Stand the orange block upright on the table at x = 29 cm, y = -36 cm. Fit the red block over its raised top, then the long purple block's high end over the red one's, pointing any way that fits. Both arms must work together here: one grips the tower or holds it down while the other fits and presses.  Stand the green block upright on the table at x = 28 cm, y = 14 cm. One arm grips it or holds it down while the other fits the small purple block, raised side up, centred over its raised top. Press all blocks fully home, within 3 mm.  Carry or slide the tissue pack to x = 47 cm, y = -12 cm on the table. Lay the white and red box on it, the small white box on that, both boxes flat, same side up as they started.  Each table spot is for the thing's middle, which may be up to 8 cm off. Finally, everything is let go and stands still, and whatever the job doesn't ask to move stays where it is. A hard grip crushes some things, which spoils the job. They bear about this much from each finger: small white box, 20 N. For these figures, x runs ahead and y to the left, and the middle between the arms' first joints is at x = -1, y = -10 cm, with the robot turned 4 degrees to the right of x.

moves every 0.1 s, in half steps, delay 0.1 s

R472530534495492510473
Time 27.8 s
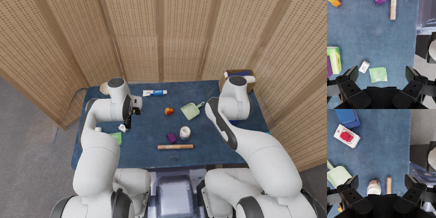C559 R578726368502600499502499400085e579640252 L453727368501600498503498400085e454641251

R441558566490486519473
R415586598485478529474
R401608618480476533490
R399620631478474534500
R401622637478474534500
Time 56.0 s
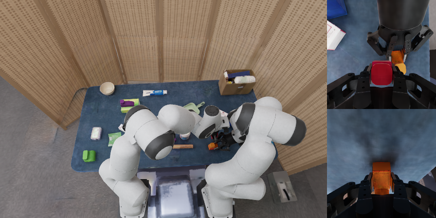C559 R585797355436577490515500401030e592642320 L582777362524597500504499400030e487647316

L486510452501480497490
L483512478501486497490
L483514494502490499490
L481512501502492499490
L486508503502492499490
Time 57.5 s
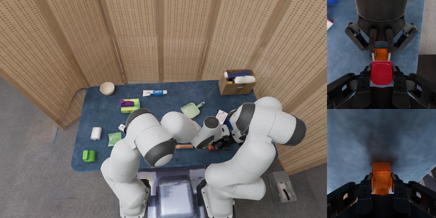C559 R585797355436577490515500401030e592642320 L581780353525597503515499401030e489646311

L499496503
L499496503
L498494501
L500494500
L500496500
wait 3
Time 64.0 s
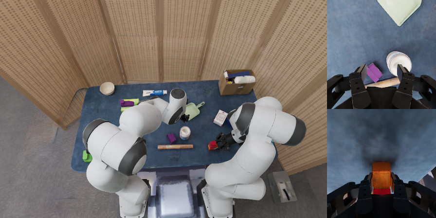C559 R585797355436576490516500401030e592642320 L517761388504600508599497487056e462635299

R503500497 L347486554499414509500
R503500497 L350486555499414509500
R503500497 L352486561499414509500
R503500497 L356486566499416509500
R503500497 L358490572497416510500
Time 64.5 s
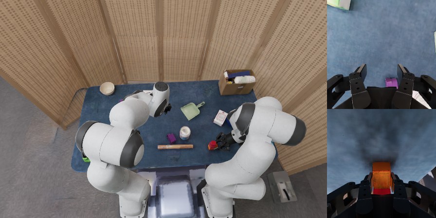C559 R585797355436576490516500401030e592642320 L491761398494600507593503537056e459635301

R503500497 L360498577497416510500
R503500497 L363504578497416510500
R503500497 L366508581500416511500
R503500497 L368508581502418512500
R503500497 L370508580504418511500
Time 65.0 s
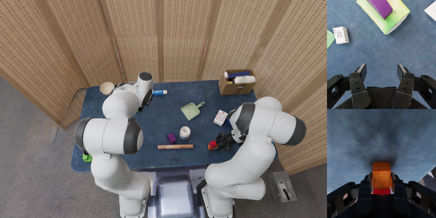C559 R585797355436576490516500401030e592642320 L463760411486599503559506580056e457637309

R503500497 L372506579509420512500
R503500497 L372504579509422512500
R503500497 L387502569509432512500
R503500497 L403500561508440510500
R503500497 L430498547505454507500
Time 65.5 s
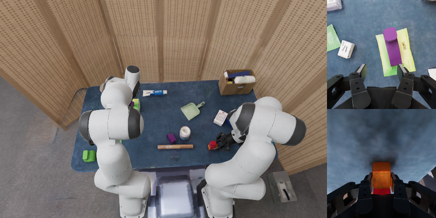C559 R585797355436576490516500401030e592642320 L439762424477597501514503599056e456641321

R503500497 L450496538504466505500
R503500497 L469494526501478504500
R503500497 L481494518501484502500
R503500497 L490492508500490500500
R503500497 L495492504
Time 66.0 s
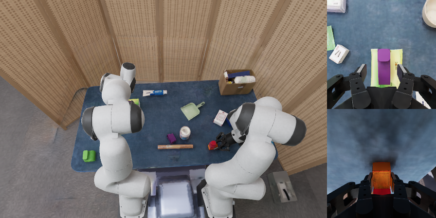C559 R585797355436576490516500401030e592642320 L430763430474596499494499600056e456644327

R503500497 L496490501
R503500497 L498490501
R503500497 L498490501
R503500497 L498490501
R503500497 L500492500
R503500497 L503494501
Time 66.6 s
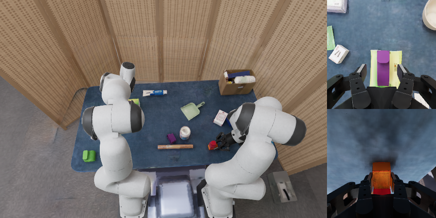C559 R585797355436576490516500401030e592642320 L429762430473596499493499600056e456644327

R503500497 L504498500
R503500497 L506500500
R503500497 L506500498
R503500497 L504500499
R503500497
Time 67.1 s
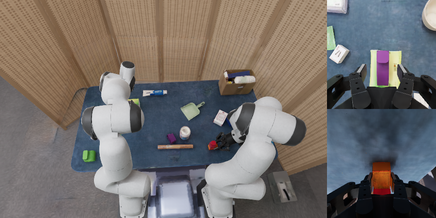C559 R585797355436576490516500401030e592642320 L430762431474596498493500600056e456645328

R503500497
R503500497
R503500497 L496520500
R503500497 L490542502
R503500497 L486560503
R503500497 L483574506
R503500497 L484576508
R503500497 L486572509
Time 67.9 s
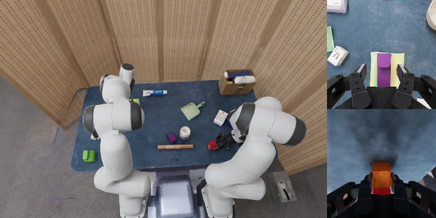C559 R585797355436576490516500401030e592642320 L427769430473596497492501600056e455647331

R503500497 L490560508
R503500497 L494548507
R503500497 L496536508
R503500497 L498526507
R503500497 L500520506
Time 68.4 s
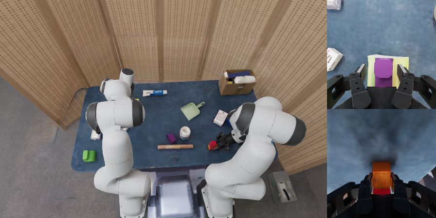C559 R585797355436576490516500401030e592642320 L425777430473596496492502600056e455650336

R503500497 L500514506
R503500497 L501512508
R503500497 L503510508
R503500497 L503510508
R503500497 L503510508
R503500497 L503510508
R503500497 L501510504
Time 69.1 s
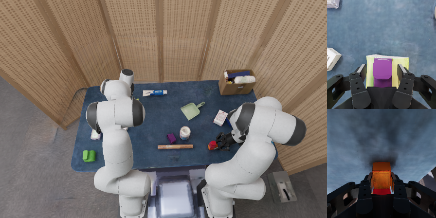C559 R585797355436576490516500401030e592642320 L425778431473596497492501600056e455651336

R503500497 L500508500501502497460
R503500497 L497504499500502500460
R503500497 L497500497500502500460
R503500497 L497496497500502500461
R503500497 L499496498500502500470
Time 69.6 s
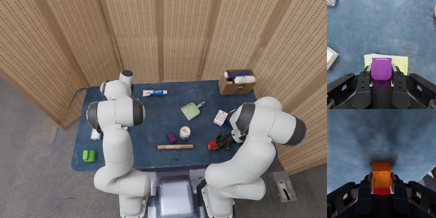C559 R585797355436576490516500401030e592642320 L425780431474597498492500600030e455651337

R503500497 L501496497498500501470
R503500497 L503496497500500500470
R503500497 L503496497
R503500497 L503496497
R503500497 L503496497
R503500497 L503496497
R503500497 L505466496
R503500497 L505438496500502500490
R503500497 L540432477494522496490
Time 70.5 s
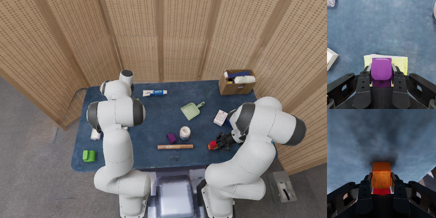C559 R585797355436576490516500401030e592642320 L425779431474597499493499600030e456651336

R503500497 L576434453488544492490
R503500497 L616450427485564488490
R503500497 L643466409482576485490
R503500497 L654476398482584485490
R503500497 L654478396484588485490
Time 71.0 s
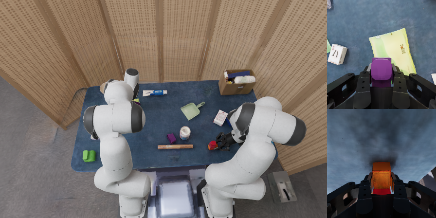C559 R585797355436576490516500401030e592642320 L441771425479598500526505596030e457644327

R503500497 L649478400489588487490
R503500497 L646476405493590488490
R503500497 L643476409498590488490
R503500497 L644476411502590489490
R503500497 L644478411502590489490
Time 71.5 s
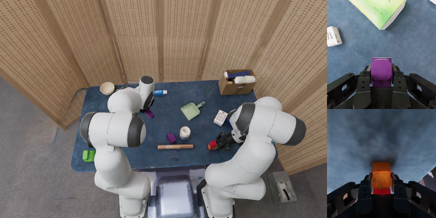C559 R585797355436576490516500401030e592642320 L474769407490599502579507561030e459638313

R503500497 L644478411505590490490
R503500497 L645478412505592490490
R503500497 L643476415505592490490
R503500497 L643476415505592490490
R503500497 L642476418505590490490
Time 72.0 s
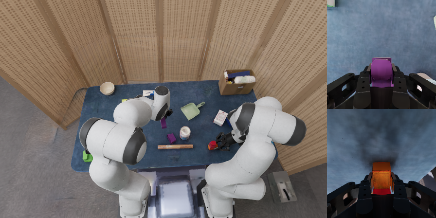C559 R585797355436576490516500401030e592642320 L499767392499600506599500512030e461635303

R503500497 L644478417505590490490
R503500497 L645480419505590490490
R503500497 L645482419505592490490
R503500497 L644482421507592489490
R503500497 L645486425509590490490
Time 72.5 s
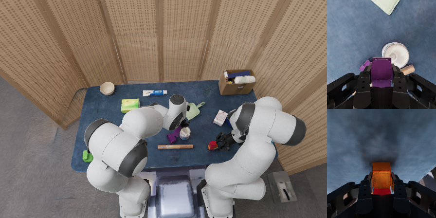C559 R585797355436576490516500401030e592642320 L527765376510599504589493455030e464635298

R503500497 L646488429511588490490
R503500497 L650496432514586491490
R503500497 L653504435515584490490
R503500497 L654514439515582490490
R503500497 L657522440515582488490
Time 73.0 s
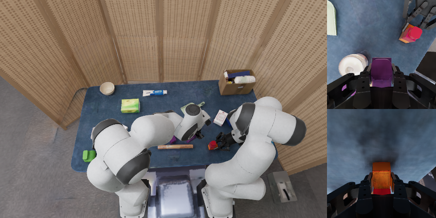C559 R585797355436576490516500401030e592642320 L555763359519598505546496411030e469635297

R503500497 L642528456512566491490
R503500497 L624530473508548493490
R503500497 L599532496505528496490
R503500497 L579532511504516499490
R503500497 L554532519502510499490
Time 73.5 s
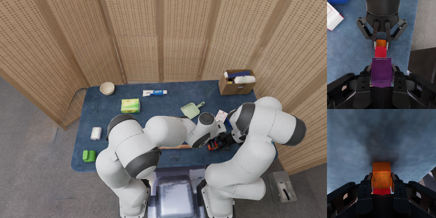C559 R585797355436576490516500401030e592642320 L572766351525597504519499402030e476638301

R503500497 L539532518
R503500497 L526524514
R503500497 L522516513
R503500497 L519508512
R503500497 L519504512
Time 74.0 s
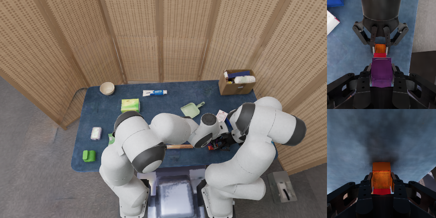C559 R585797355436576490516500401030e592642320 L576770352526597503517498402030e480640306

R503500497 L519504512
R503500497 L519504512
R503500497 L517506511
R503500497 L512506508
R503500497 L507506506
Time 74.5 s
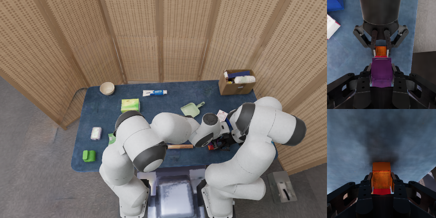C559 R585797355436576490516500401030e592642320 L578769353526597504514500401030e481641307

R503500497 L501504504
R503500497
R503500497 L497496499
R503500497 L499494496
R503500497 L499494496
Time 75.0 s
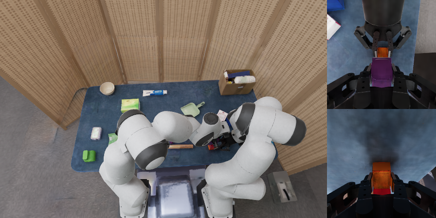C559 R585797355436576490516500401030e592642320 L578771354526597504515500401030e482642308

R503500497 L499496496
R503500497 L497496497
R503500497 L497496497
R503500497 L496496500
R503500497 L496496500
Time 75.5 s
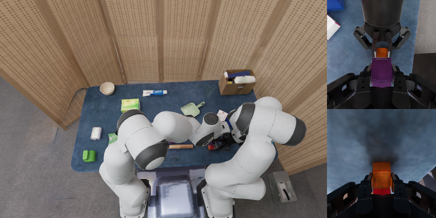C559 R585797355436576490516500401030e592642320 L579770354526597504515500401030e482642308

R503500497 L496496500
R503500497 L496496500
R503500497 L497496497
R503500497 L497496497
R503500497 L497496497
R503500497 L495496498
R503500497 L495498498
R503500497 L495500498
R503500497 L495502498
R503500497 L497502499
R503500497 L497500499
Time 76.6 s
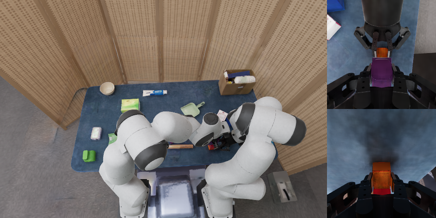C559 R585797355436576490516500401030e592642320 L578770354526597504515500401030e482641308

R503500497
R503500497
R503500497 L500502500
R503500497 L500506500
R503500497 L500516500
R503500497 L500522500
R503500497 L503526501
R503500497 L506528504
R503500497 L508530505
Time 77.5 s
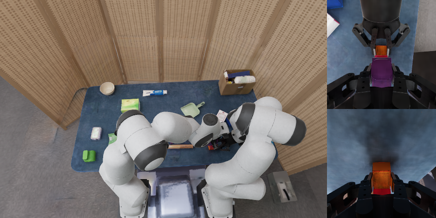C559 R585797355436576490516500401030e592642320 L577771353525597504515500401030e482641308

R503500497 L509532507
R503500497 L511536507
R503500497 L514538508
R503500497 L514542508
R503500497 L515542507
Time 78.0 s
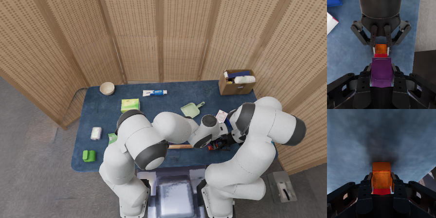C559 R585797355436576490516500401030e592642320 L576773353525597504515500401030e482642308

R503500497 L515544507
R503500497 L513550506
R503500497 L510556505
R503500497 L510562505
R503500497 L510564503
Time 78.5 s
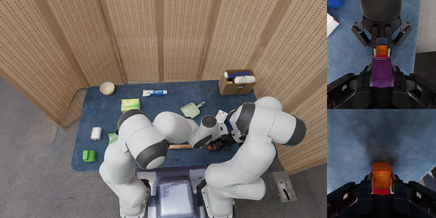C559 R585797355436576490516500401030e592642320 L577774353526596505515501401030e483642309

R503500497 L508564504
R503500497 L508564504
R503500497 L507562502
R503500497 L507562502495500504490
R503500497 L507562502495500504490
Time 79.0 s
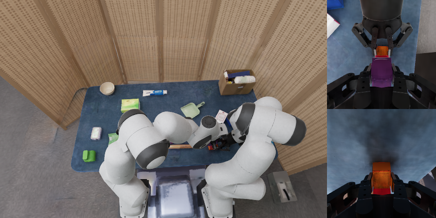C559 R585797355436576490516500401030e592642320 L577774353527596506515502401030e483642309

R503500497 L507558502495500504490
R503500497 L503550501495500504490
R503500497 L503540501
R503500497 L503528501
R503500497 L500524500
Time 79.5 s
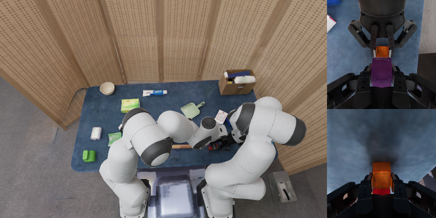C559 R585797355436576490516500401030e592642320 L578779354527596505515501401030e486644312

R503500497 L500522500
R503500497 L500528500
R503500497 L500534500
R503500497 L500536500
R503500497 L500542500
R503500497 L500548500
R503500497 L500550500
R503500497 L500550500
R503500497 L500550500
